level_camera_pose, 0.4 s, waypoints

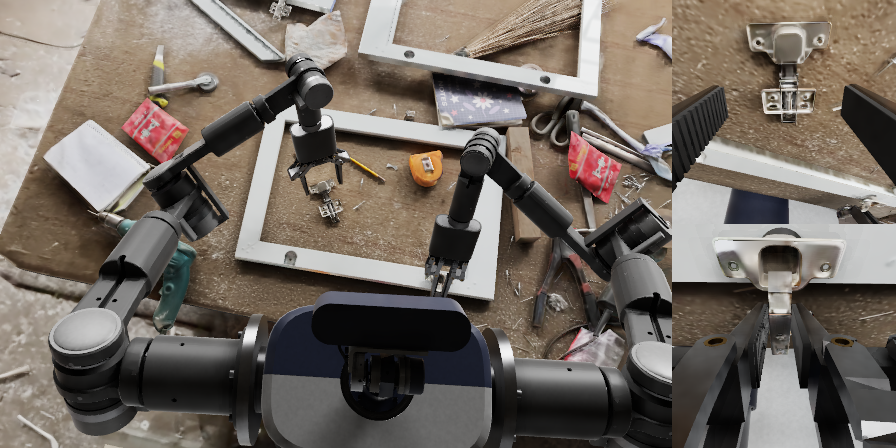R 223 1246 257, -10 83 -55, 99 0 -17, 16. L -31 1238 500, 11 94 -32, 94 1 33, 73. Camera 1296, 0 95 31, 100 0 0
R556812314490583445599500483016 L492810375511594468594501533073

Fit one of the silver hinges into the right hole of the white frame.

R556813314491583445599500483000 L493809375511594468594501533075
